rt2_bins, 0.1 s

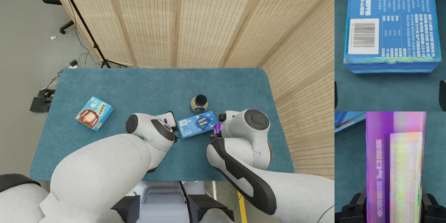R 374 -278 128, 0 0 -100, -13 -99 0, 36. L 446 -63 79, 16 -50 -85, -95 -30 -1, 85. Camera 239 -21 859, 37 0 -93, 0 -100 0

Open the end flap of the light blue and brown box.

0 128 136 128 128 128 120 254 131 139 129 128 128 126 1
